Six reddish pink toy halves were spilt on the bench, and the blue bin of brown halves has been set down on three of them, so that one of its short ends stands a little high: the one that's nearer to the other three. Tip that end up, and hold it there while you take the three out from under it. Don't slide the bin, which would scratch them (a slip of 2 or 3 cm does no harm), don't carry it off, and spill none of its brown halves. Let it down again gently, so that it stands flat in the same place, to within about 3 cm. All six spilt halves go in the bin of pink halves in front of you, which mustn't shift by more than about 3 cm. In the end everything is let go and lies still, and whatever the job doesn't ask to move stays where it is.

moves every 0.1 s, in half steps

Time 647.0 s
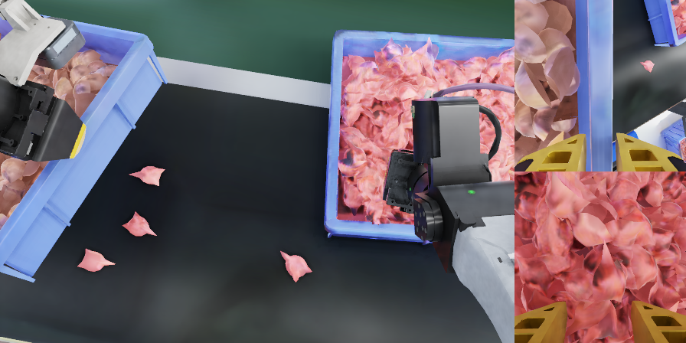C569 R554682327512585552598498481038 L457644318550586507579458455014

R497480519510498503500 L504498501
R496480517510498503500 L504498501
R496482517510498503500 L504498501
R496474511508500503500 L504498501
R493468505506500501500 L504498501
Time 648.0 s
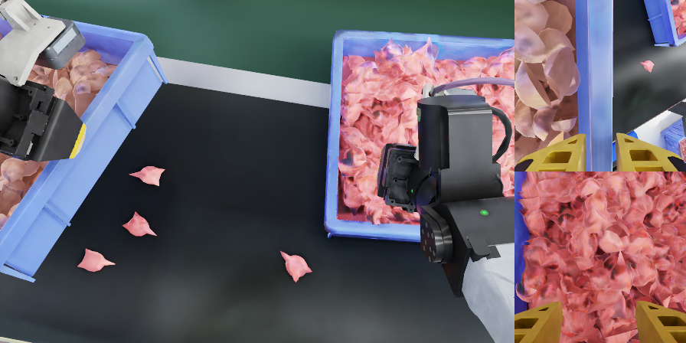C569 R549670325506579561599501489044 L457644318550586507579458455014

R440474420504464499500 L504498501
R441500412500462500500 L504498501
R441506416502460500500 L504498501
R442510422506458501500 L504498501
R441514426508458501500 L504498501
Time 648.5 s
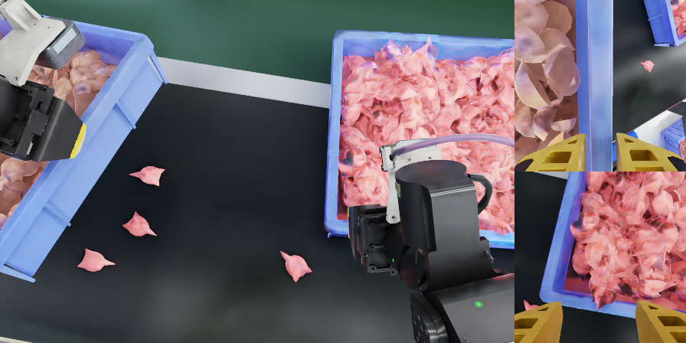C569 R538671309491577563599501513044 L457644318550586507579458455014

R442522436512458502500 L504498501
R442524446515458504500 L504498501
R447530455517462506500 L504498501
R448530461519462505500 L504498501
R447532467519466505500 L504498501
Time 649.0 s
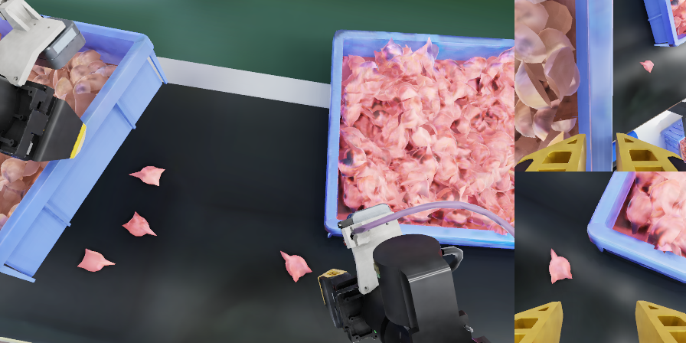C569 R530682297476576560593501536044 L457644318550586507579458455014

R448530475519470507500 L504498501
R458512490517480508500 L504498501
R462506502517488508500 L504498501
R461504510515494508500 L504498501
R465514509511496506500 L504498501
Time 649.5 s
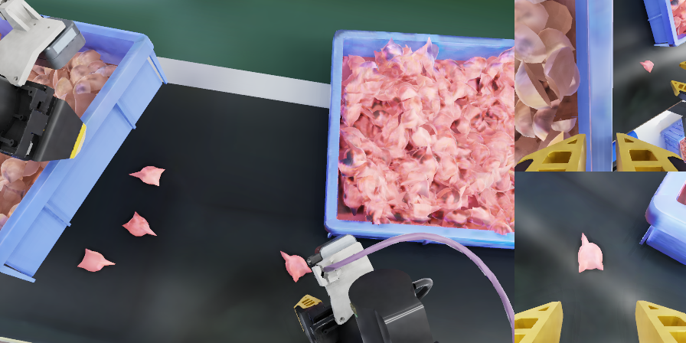C569 R522689293467573560588500548044 L457644318550586507579458455014

R477514507509502505500 L504498501
R484504516509506505500 L504498501
R485498520509506507500 L504498501
R487500524509508505500 L504498501
R487500520507506505500 L504498501
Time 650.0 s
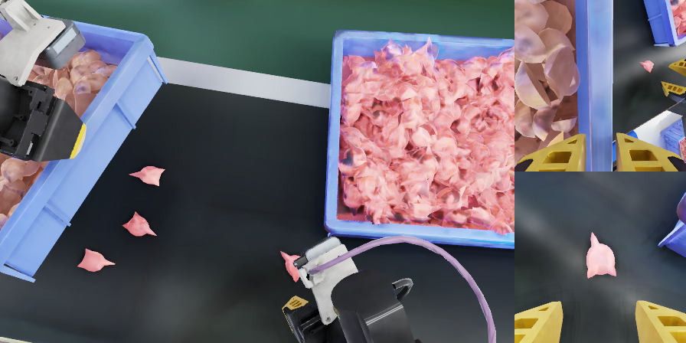C569 R520694294466573560587500549044 L457644318550586507579458455014

R488500518507506505500 L504498501
R490498518507506505500 L504498501
R490498518507506505500 L504498501
R492496513505506503500 L504498501
R494494511505506503500 L504498501
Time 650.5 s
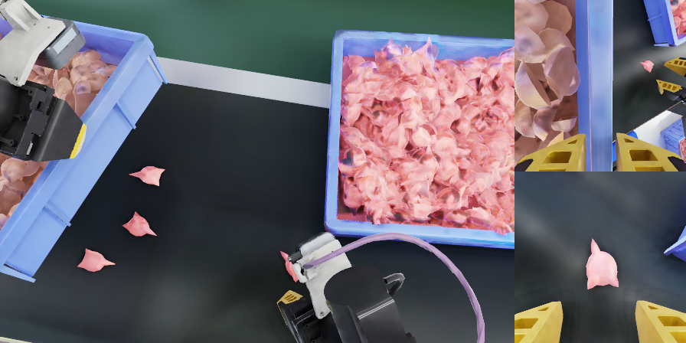C569 R518695296466572560587500549044 L457644318550586507579458455014

R495490509505506503500 L504498501
R497490508505506503500 L504498501
R497490507505506503500 L504498501
R497490507505506503500 L504498501
R497492507505506503500 L504498501
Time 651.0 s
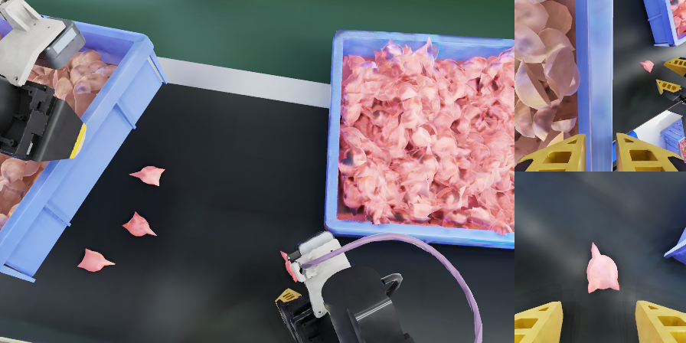C569 R518695296466571562588500548044 L457644318550586507579458455014

R499494504 L504498501
R501496504 L504498501
L504498501
L504498501
L504498501
L504498501
R498506502 L504498501
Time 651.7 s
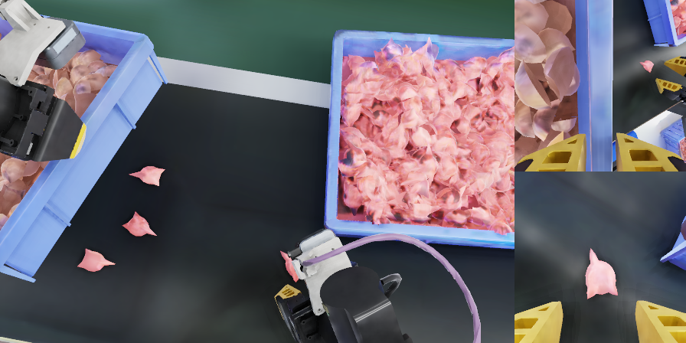C569 R518694297467570563589500546044 L457644318550586507579458455014

R495512509 L504498501
R492522515 L504498501
R489526520 L504498501
R487522524 L504498501
R489506522 L504498501
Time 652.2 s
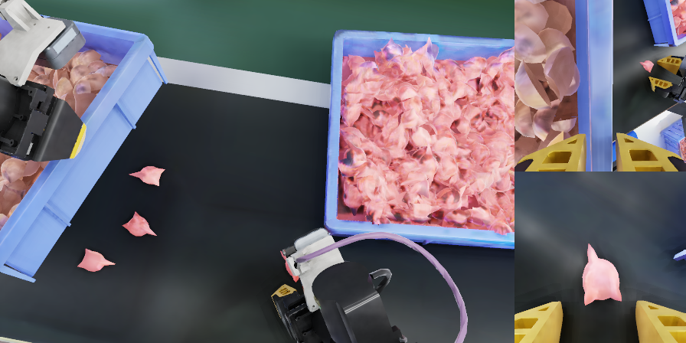C569 R517699299468572562589500546044 L457644318550586507579458455014

R489498524505498503500 L504498501
R491504520 L504498501
R489508520 L504498501
R488512518 L504498501
R492512513 L504498501
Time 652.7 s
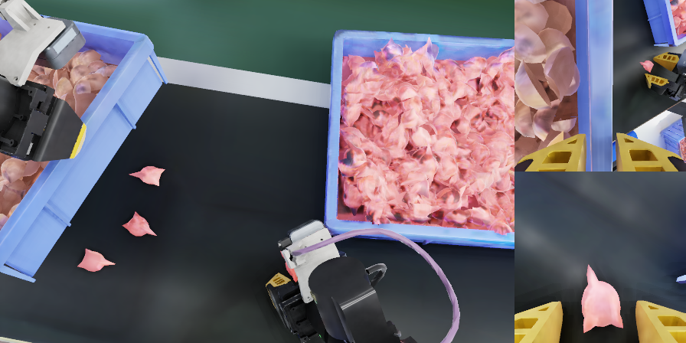C569 R515699302466568565589500546044 L457644318550586507579458455014

R495514509495498497495
R497518505493498497495 L504498501
R498518502493498497494 L504498501
R500518500491498495494 L504498501
R501518496491498495494
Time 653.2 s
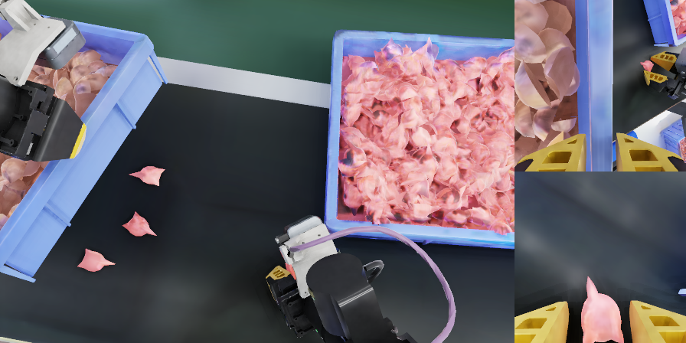C569 R514699304466566566589500546035 L457644318550586507579458455014

R501518496489498496494
R501518496489498496494
R501518494489498496494
R503518493489498496494
R504518489491498495494
